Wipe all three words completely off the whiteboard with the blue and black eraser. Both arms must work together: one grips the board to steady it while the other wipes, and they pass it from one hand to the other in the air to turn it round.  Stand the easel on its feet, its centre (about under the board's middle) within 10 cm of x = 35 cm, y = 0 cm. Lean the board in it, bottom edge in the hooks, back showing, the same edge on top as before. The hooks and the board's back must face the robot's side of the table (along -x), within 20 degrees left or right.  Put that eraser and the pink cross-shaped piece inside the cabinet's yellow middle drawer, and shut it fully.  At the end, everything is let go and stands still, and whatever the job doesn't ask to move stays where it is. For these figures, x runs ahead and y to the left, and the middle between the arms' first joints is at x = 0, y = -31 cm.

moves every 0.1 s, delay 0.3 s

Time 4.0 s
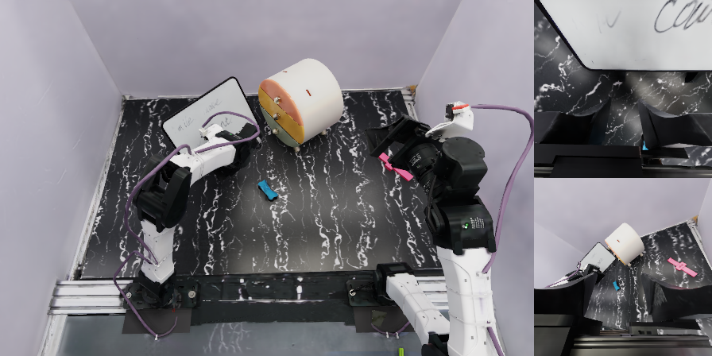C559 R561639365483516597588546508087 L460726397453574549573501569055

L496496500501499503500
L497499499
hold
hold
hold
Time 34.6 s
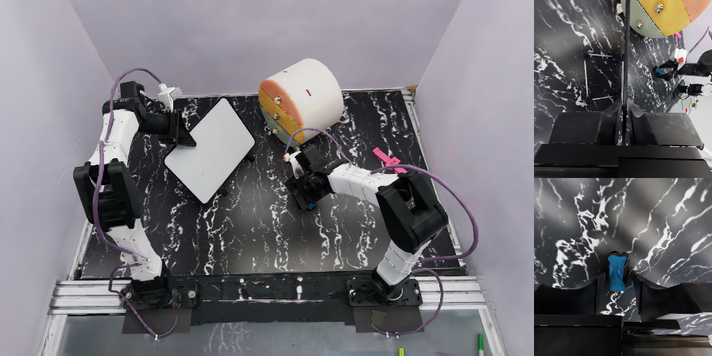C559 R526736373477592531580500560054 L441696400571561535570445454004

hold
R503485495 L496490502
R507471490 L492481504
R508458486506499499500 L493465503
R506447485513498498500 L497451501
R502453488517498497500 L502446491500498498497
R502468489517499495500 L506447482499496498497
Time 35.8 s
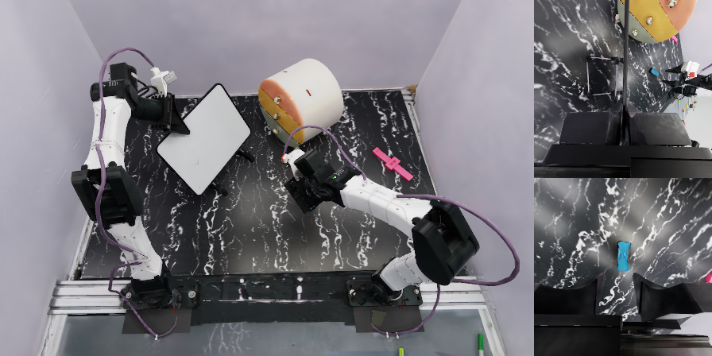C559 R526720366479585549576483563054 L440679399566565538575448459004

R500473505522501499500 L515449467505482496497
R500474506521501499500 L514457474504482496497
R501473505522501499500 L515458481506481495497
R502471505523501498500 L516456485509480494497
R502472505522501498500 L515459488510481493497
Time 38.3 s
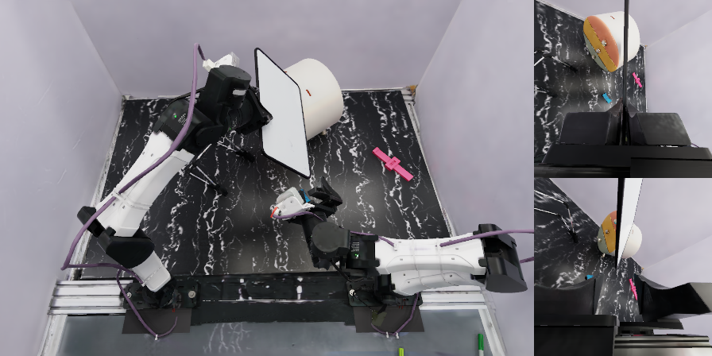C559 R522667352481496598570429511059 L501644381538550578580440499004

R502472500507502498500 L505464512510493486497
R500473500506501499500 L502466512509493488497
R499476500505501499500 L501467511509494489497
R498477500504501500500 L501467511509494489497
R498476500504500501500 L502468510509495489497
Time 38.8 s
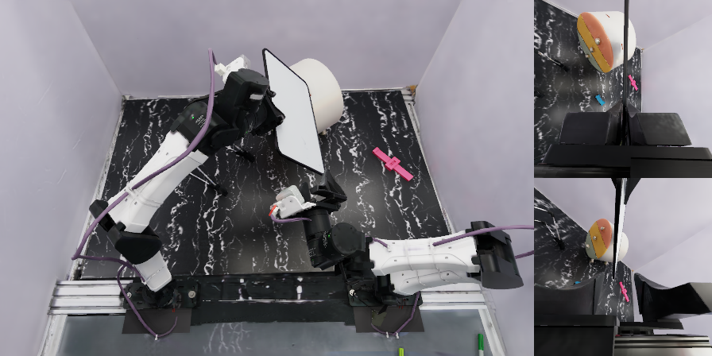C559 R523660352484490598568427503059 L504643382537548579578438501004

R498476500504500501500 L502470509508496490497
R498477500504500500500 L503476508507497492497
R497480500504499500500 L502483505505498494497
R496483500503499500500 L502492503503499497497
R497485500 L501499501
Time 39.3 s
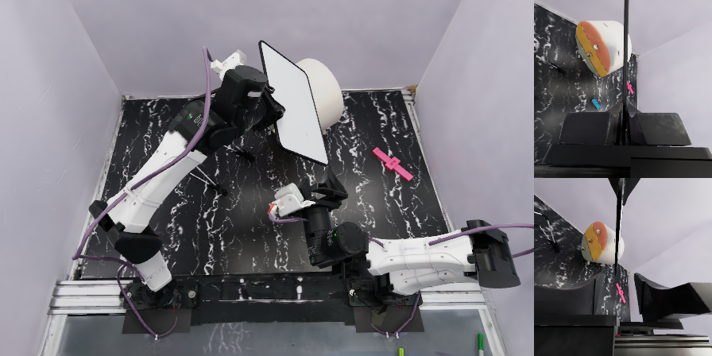C559 R523656351486487598567426500059 L504637384536541583574433501004

R496486500 L501502499
R496487500 L500504499
R496487500 L500504498
R496489500 L500504498
R497493500 L500504499
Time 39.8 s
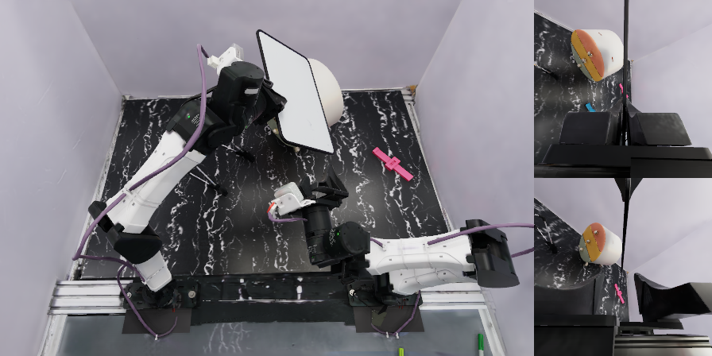C559 R523654351486486598567426498059 L505634385537537585571430500004

R497497500 L500504499
R497499500 L500504499
R498500500 L500504499
L500504499
L500504499
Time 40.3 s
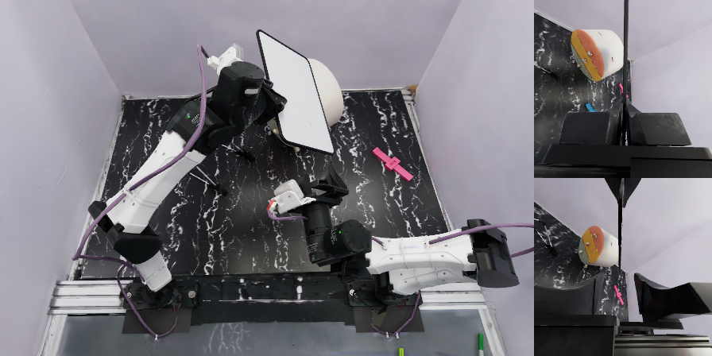C559 R522652351486484598567426498059 L505634385537537585571430500004

L500504499
L500503499
L500502499
L500502499
hold
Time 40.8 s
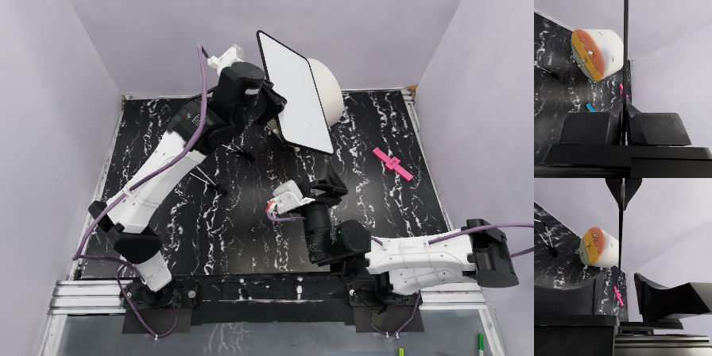C559 R522652351485484598567426498059 L505635385536538585572430500004

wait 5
R499500513500500501500
R497499525500501502500
R494498535
R492496539500499503500
R487497537499497502500
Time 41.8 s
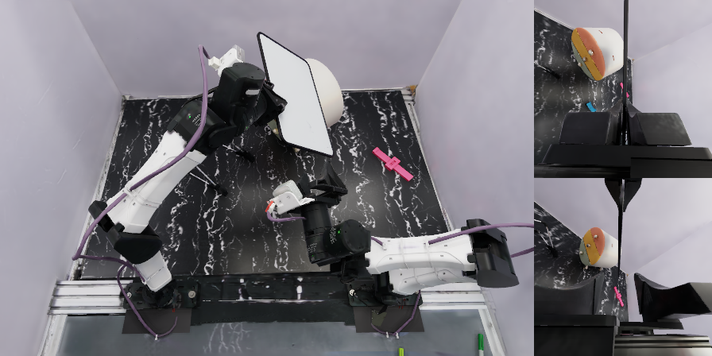C559 R522652354485484598567426498059 L505636385537538585572431500004

R486499535499496501500
R486498534498496501500
R488497534499496501500
R490498528499497501500
R492498522499497502500
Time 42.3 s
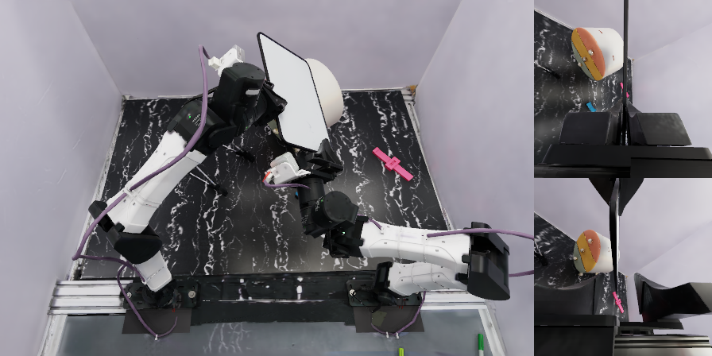C559 R521650368488483598568427496059 L505636385537538585572431500004

R494499513499498502500
R497498507499498502500
R500498504
R501499503
R503498503499501503460
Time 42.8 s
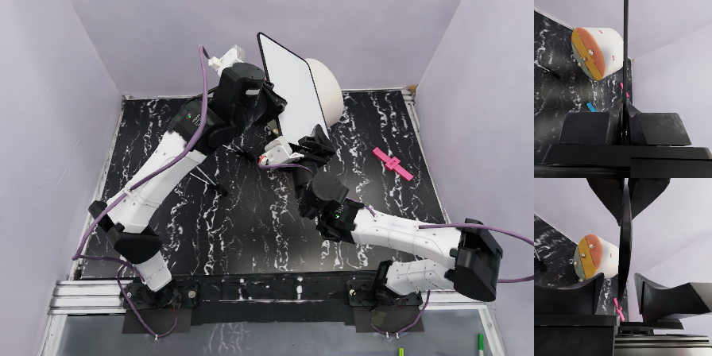C559 R517650375484484598567426499059 L505636385537538585572431500004

R504497503499502503460
R504497503500502503460
R503498502500501502479
R502500501500501501485
L501498499
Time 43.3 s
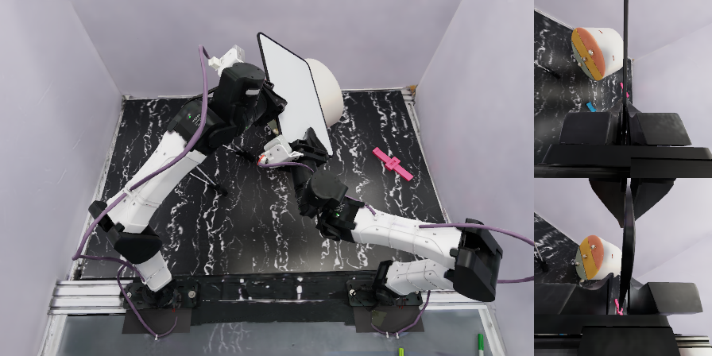C559 R517649376484485598568427500015 L505636385537538585572431500004

L501498499
L501498499
L501498499500501499540
L501498499500501499540
L500498499500500499537
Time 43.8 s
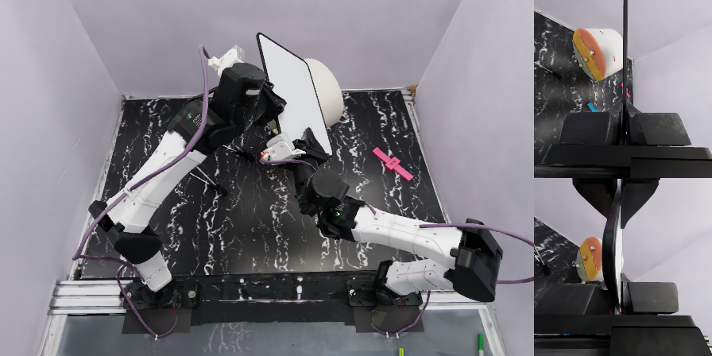C559 R518649376485484598571429499002 L505636385536539585573431500004

R501497499 L498502499499500501507
R501495499502500503499 L498505499
R501495499502500504499 L498505499
R501495499502500504499 L498505499
R501495499501500504499 L498505499
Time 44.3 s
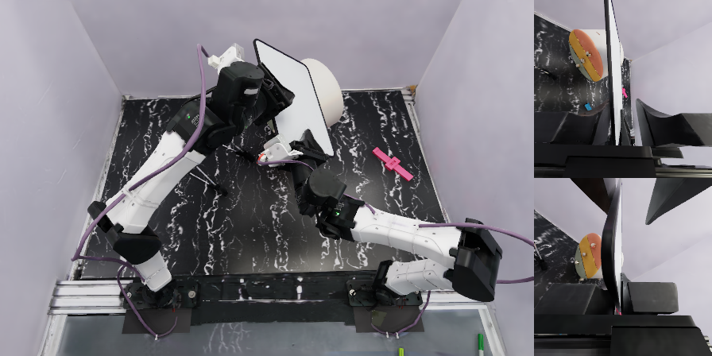C559 R517651377484486598567425500002 L505634385538536585571429498047

R501496499501500503499 L490497490
R501498499 L482488480
R500498499 L475480472
L469471467
L470474471500499501500
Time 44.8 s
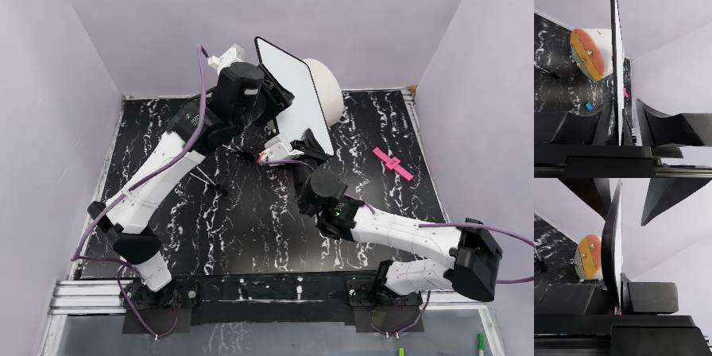C559 R518650377485485598568427499002 L504635383537539584572431500047

L464489481499501508500
L460506491497502515500
L465519498496503518500
L465526504496505523500
L467529505496508525500
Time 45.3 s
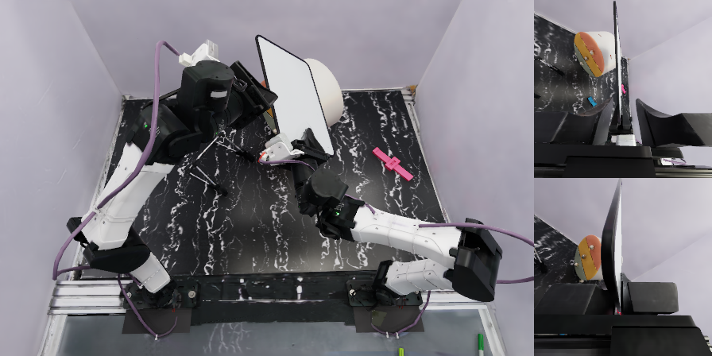C559 R518649377485485598569427499002 L493623372539536584572430497047

L469534508495511527500
L471539511494512528500
L479544514493513528505
L485550518492513528505
L493545517492510523500
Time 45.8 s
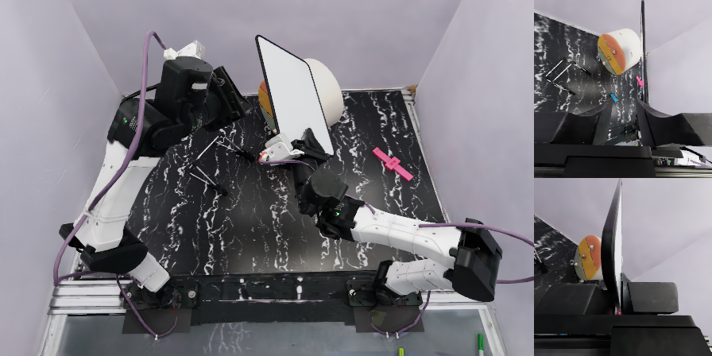C559 R518649377485485598569427499002 L478633375532551580587452495048

L495551520490510524500
L494552522490510524500
L493545519492508520500
L490548520491508521500
L488550521491509522500
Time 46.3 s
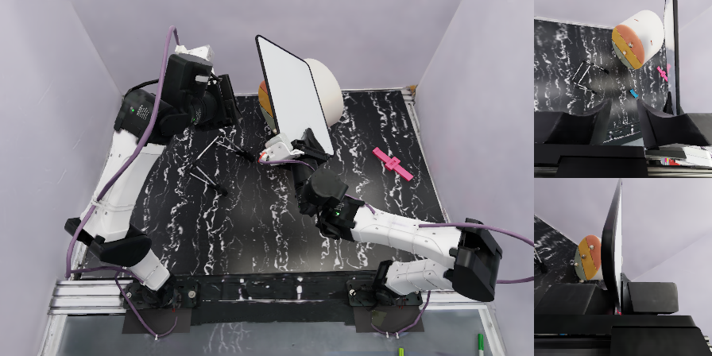C559 R518649377485485598569427499002 L475643379528562574595471489052

L490542519492508519500
L488548521490509521500
L486550522490510523500
L487542517491508519500
L483546518491509521505
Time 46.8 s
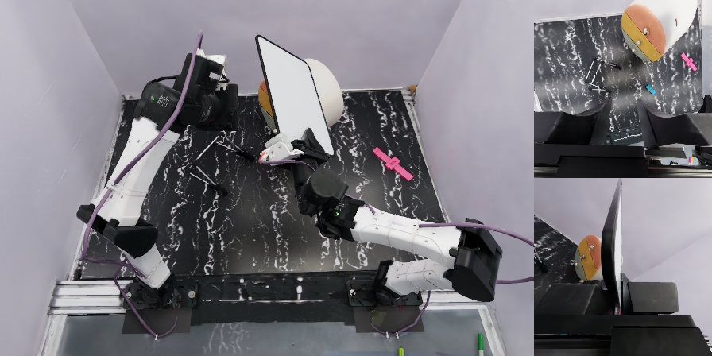C559 R518649377485485598569427499002 L471656385520572566598491481052

L479547519491510523505
L475551522490511526505
L472554526490511528500
L472555527489511529500
L471554525489511529500
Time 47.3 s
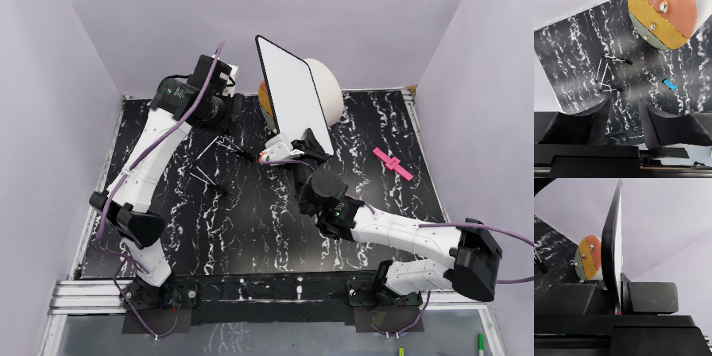C559 R518650377485485598569427499002 L467667390512580559596507472057

L477540520492509523500
L478537517493508521500
L480533516494507519500
L480533516494506518500
L481534516493505516500
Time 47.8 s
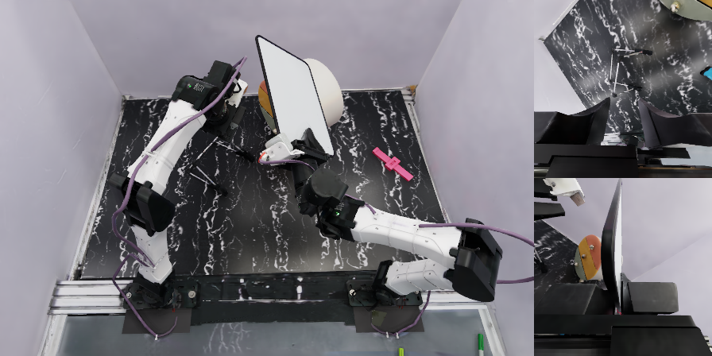C559 R518649377485485598569427499002 L460682397496587550587528458058

L482532513493504515500
L484528511494504513500
L486525509495503512500
L486524509495503511500
L486524509495502511500
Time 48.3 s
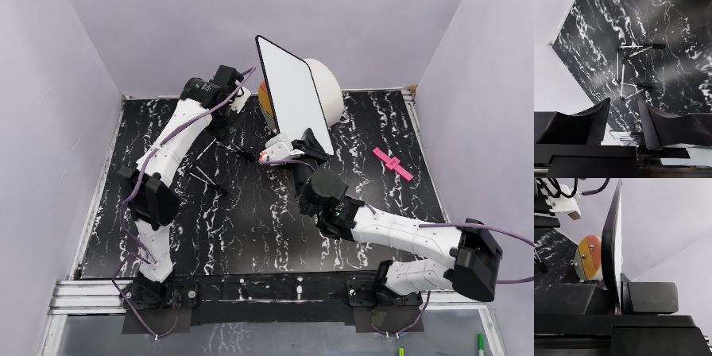C559 R518649377485485598569427499002 L457688400489588547580536452058

L486525508495502511500
L486525507495501510500
L488522506495501509500
L489519505495500508500
L489517504496500507500
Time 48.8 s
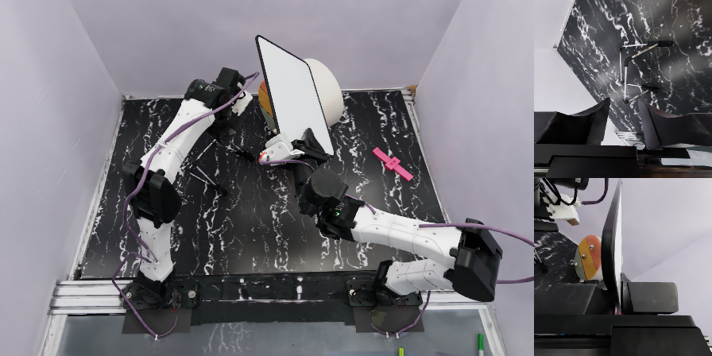C559 R518649377485485598569427499002 L455691402486588546576539449058

L490515504496500506500
L490513503497500506500
L490513503497499506500
L491512503497499505500
L494511501497500504500
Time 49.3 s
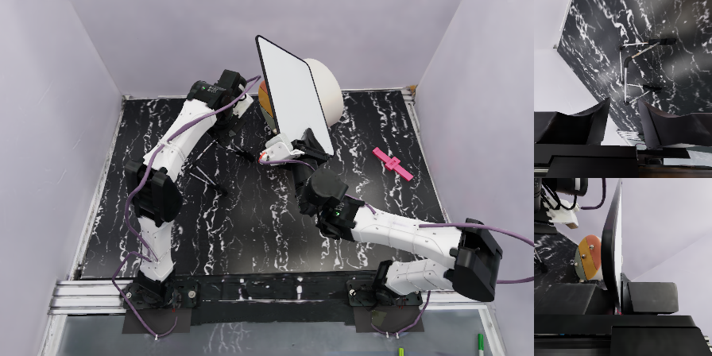C559 R518649377485485598569427499002 L455693402484588545575540448058

L496506500498500502500
L499501499
hold
L501498500
L501498500
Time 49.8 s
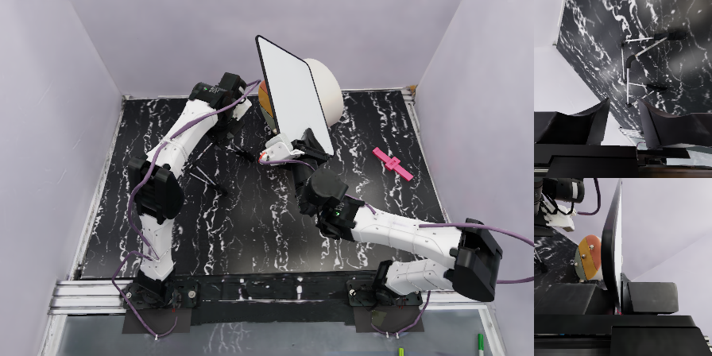C559 R518649377485485598569427499002 L452696403480588542574542447058

L501498500
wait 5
L498511503500500500489
L495525507500499500489
L493535511500499500488
L492537514
L495527517
L498523517502501499500
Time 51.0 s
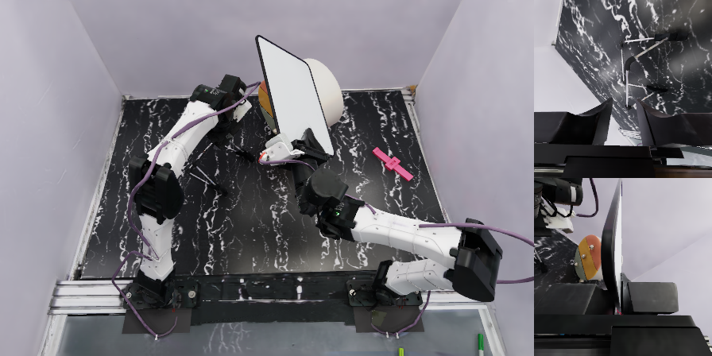C559 R518649377485485598569427499002 L451702403479589541574542447046

L501517511
L501514506
L501510502
L501508500
L501508499499502499460
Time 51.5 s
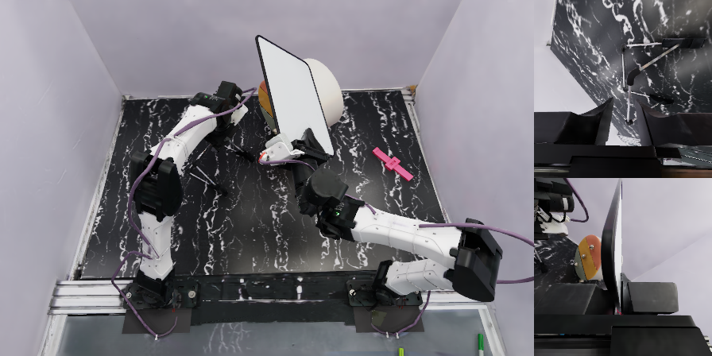C559 R518649377485485598569427499002 L449708408479588543575543449044

L500509499498502500460
L500507499498501500470
L501503499
L502503498
L502503498
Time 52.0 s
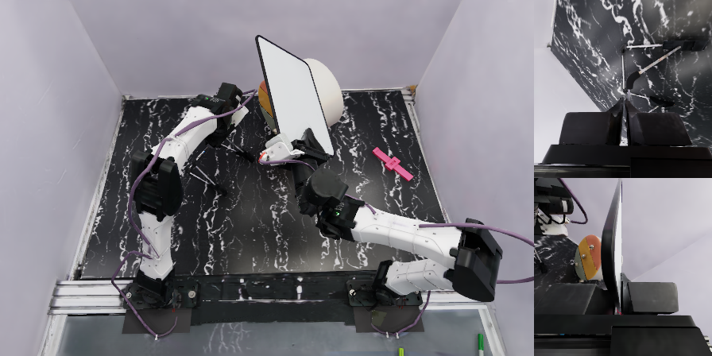C559 R518649377485485598569427499002 L449709409479587544574544449005

L499490497499502499496
L496476496499503499496
L483474490499511499496
L471473484499517499496
L461475480501522499496
L457475478503526499496
L461477483505528499496
L466478489508530498496
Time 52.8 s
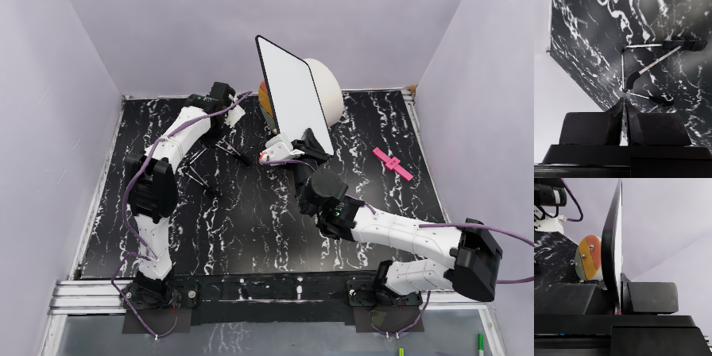C559 R518649377485485598569427499002 L442708404484590540568539438004

L468479492508531498497
L468480492509532497497
L468481491508532498497
L469481490508533498496
L471482489508533498496
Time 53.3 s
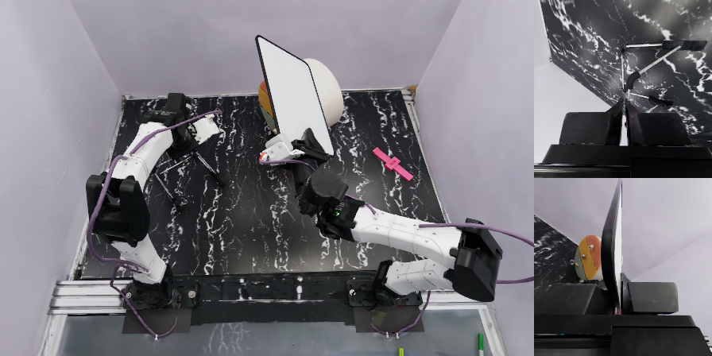C559 R518649377485485598569427499002 L423706395497592540548536420004

L475484489507531498497
L484486490506526498497
L492493491504523499497
L498498491504519498497
L499501491503516498497
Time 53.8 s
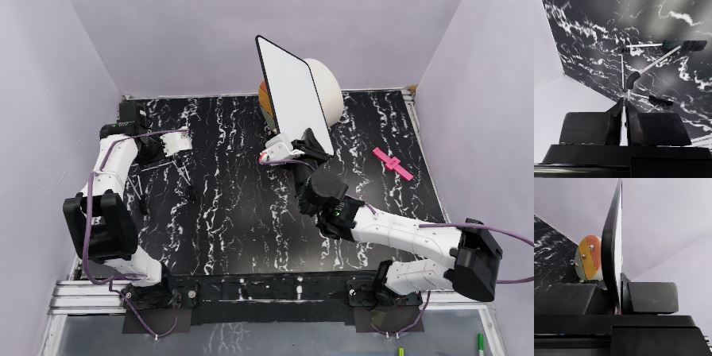C559 R518649377485485598569427499002 L406705390512590542524538411004

L498499492504513498497
L501496496505509499497
L505496498504507498497
L507498499504504498496
L507501499503503498496
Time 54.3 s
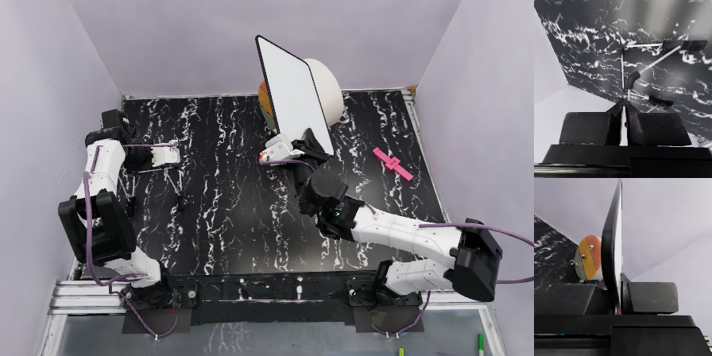C559 R518649377485485598569427499002 L402708388519590539510538408004

L506503498503502498496
L506503497
L505503497
L506503496
L506503496
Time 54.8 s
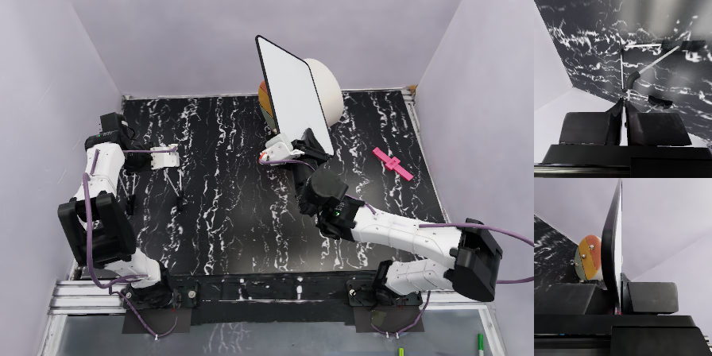C559 R518649377485485598569427499002 L403709388520589542507542409004

L506503496
L505503496499501497496
L505503496499501497497
L505503496499501497496
L505503496
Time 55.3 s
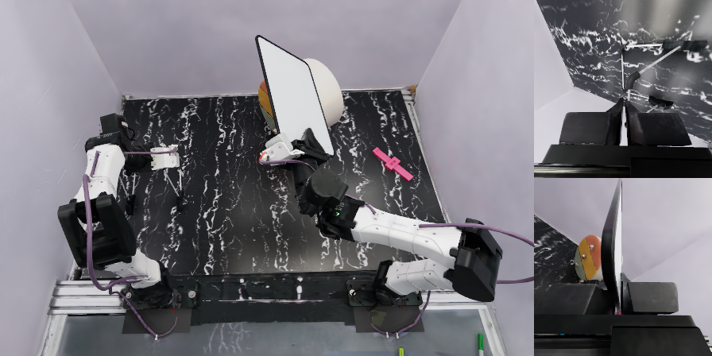C559 R518649377485485598569427499002 L403709388520588543507542410004

L505503496498501498497
L505503496498501498497
L505503496498501498497
L504503496498500498497
L503502496
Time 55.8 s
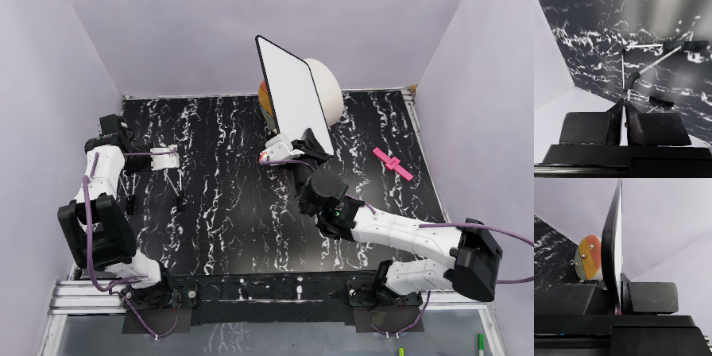C559 R518649377485485598569427499002 L403709388520588544507543410004

L503502496
L502502497
L502502498
L501502498
L501502498
L501502498
L501502498
L501501498
L500501498
L500501498
L500501498
L500501498
L500501498498500500540
L500501498498500500540
L499500500500500501533
L494492511506500504500
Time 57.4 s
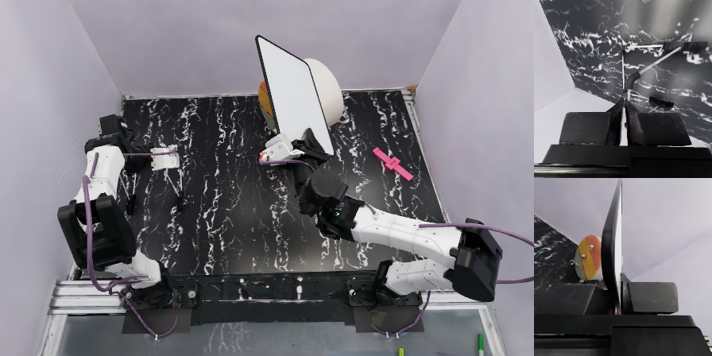C559 R518649377485485598569427499002 L404709388522588543507542410010

L493489514508500505500
L493488514508500505500
L493489513507500504500
R491493504499495502499 L491477504506500504500
R481486507499490505499 L488465494504500503500
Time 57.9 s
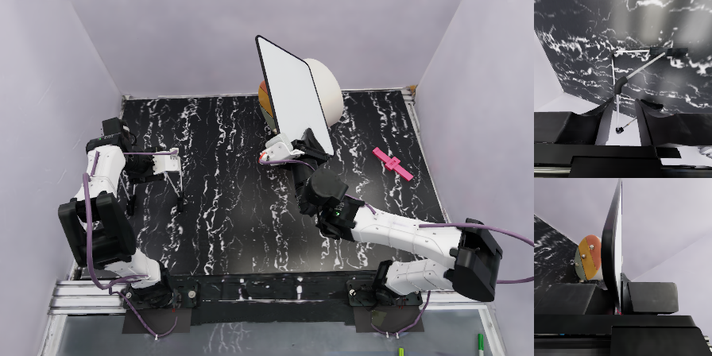C559 R518649377485485598569427499002 L405712385525589538509537407043

R480485507499489505499 L489465492503500503500
R472478510498485507499 L494459485504498498500
R464478513496482508499 L501462478502495492500
R467483512496484506499 L504470478501496490500
R461488513493481507499 L510469478502493485500
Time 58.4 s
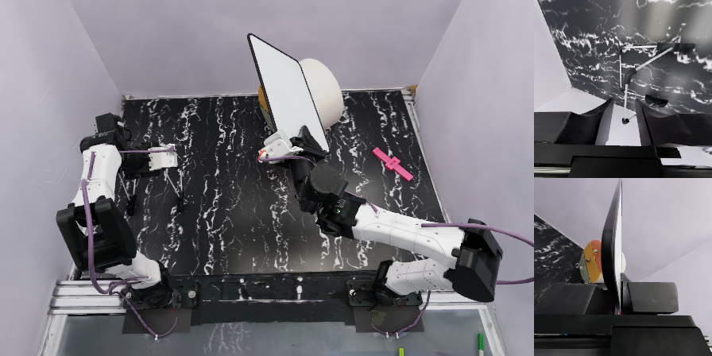C559 R514646377478485596572430505002 L403704385522588543509542410043

R457494512491479506499 L516470478502491480500
R452497514488477508499 L520469475502488476500
R450499514486476509499 L522466474503487474500
R451505512484476509499 L523465474503486472500
R452509511482477509499 L524465474503486471500
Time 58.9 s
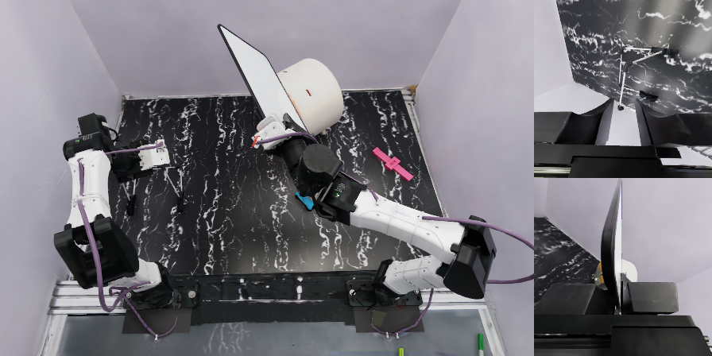C559 R501641382459489591574438526002 L405695377530583547524542412043

R454512509481477509499 L525466474502487471500
R455512508480478510499 L525467474502487470500
R457511508480479510499 L526466474502488470500
R458508507480480510499 L526466473502487470500
R459505506480480511499 L526466473502488469500
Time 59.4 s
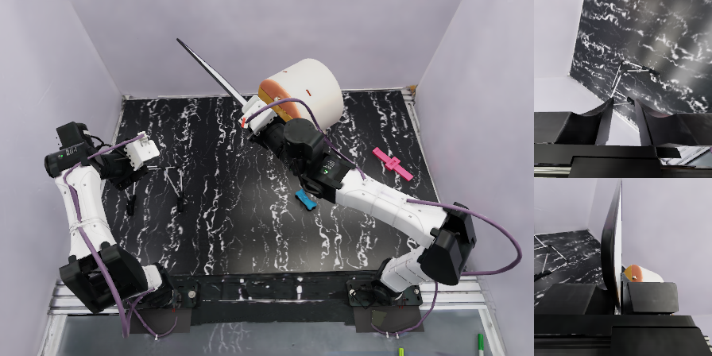C559 R484647387437504577567453557002 L411684368541570559550537421043

R461503505481480511499 L526467473502488469500
R463499505481480511499 L526468474501489468500
R464497505481480511499 L527468474501489468500
R465494504481480511499 L526471477501491470500
R466493502481480511499 L524473479501492472500
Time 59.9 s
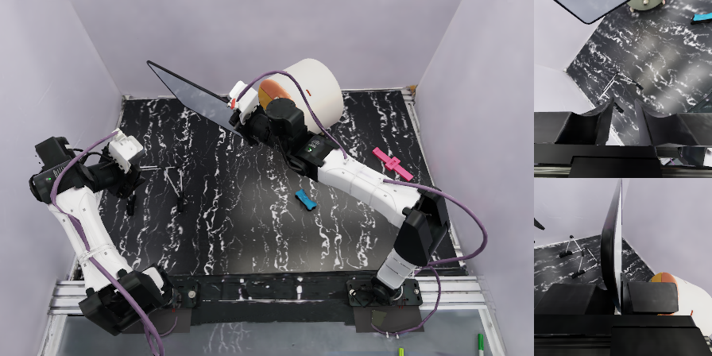C559 R469655389420516558554476581002 L417672359547553571572523435043

R468494500481479510499 L519481486500496478500
R469495499482479510499 L514489492499498484500
R471497498481479509499 L510494496499501489500
R473498498481479508499 L506496498499501492500
R475501497480479507499 L505497499499501493500
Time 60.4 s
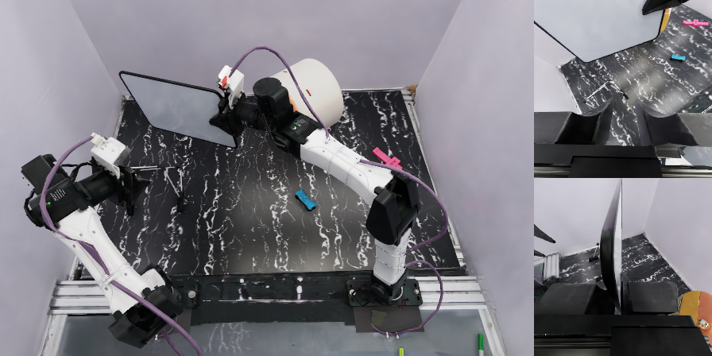C559 R457656391408518533534503594002 L423664352549539578583508444043

R478504496480479507499 L504497500499501494500
R481509495479479505499 L503497500499501495500
R483513494479478504499 L502498500500501497500
R483521492483482503499 L501498500
R483529490486486502499 L500497500
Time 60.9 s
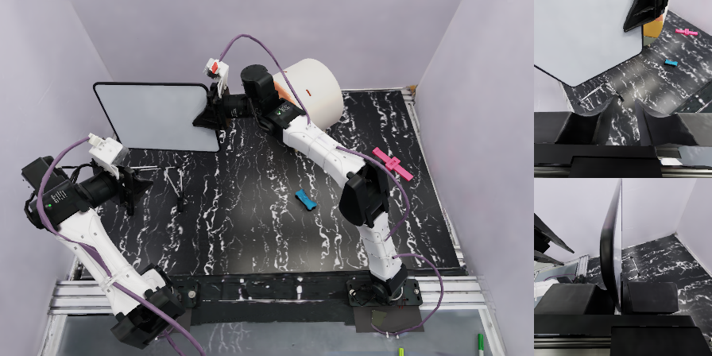C559 R446660391401515506510527596002 L425663351552537577583502444043

R486527490490490502499 L500497500
R483529490495494503499 L499498500
R482536490497496502499
R482538490498497501499
R480539491
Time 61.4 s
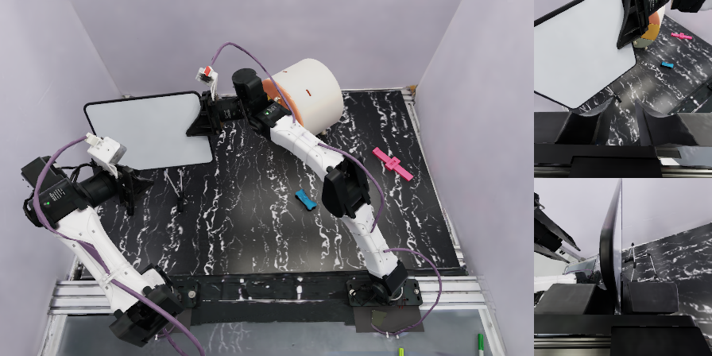C559 R440670389401512489495543590002 L425663351553536577583500444043

R481537494
R484536497
R487531500
R489527502
R490522503501503501499
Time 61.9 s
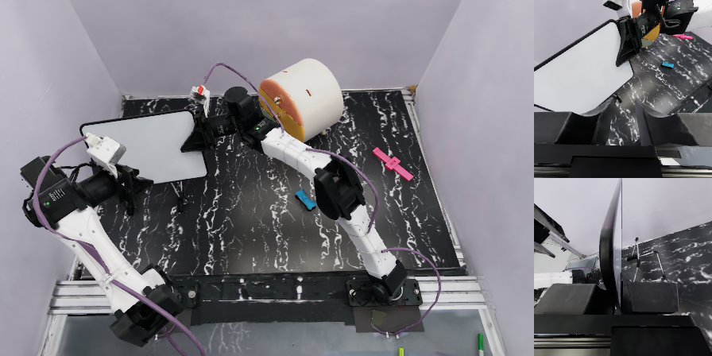C559 R434681384402512484491545589002 L425662351553536577583501444043

R491520503501503501499
R492520502
R492521501
R492521501
R493521502
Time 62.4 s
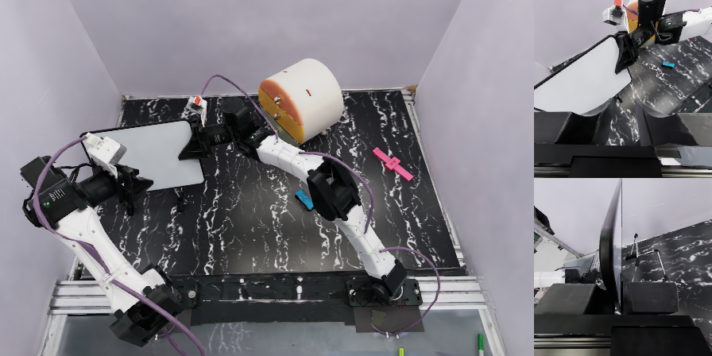C559 R432687383402511485491544590002 L425662351553536577582501443043

R493521502
R494519503
R495516503
R496514503
R497511503
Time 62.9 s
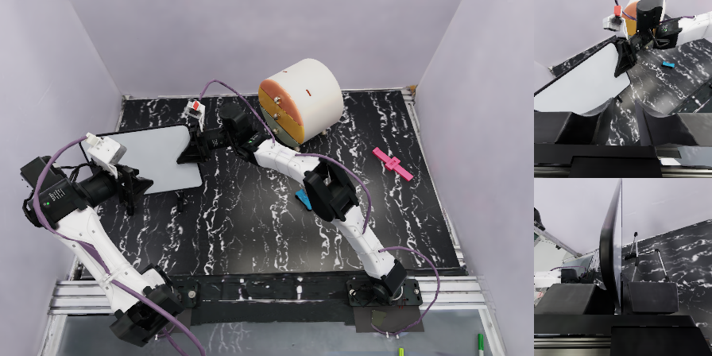C559 R430690382402511485491543590002 L425662351553536577582501443043

R497511503
R497511503
R498511503
R499509502
R500505501
